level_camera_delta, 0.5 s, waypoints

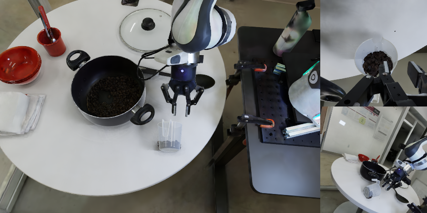R 69 689 328, -2 77 -64, 99 -9 -14, 34. Camera 775, 0 89 45, 100 0 0

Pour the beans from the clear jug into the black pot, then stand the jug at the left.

R507526479501501500501
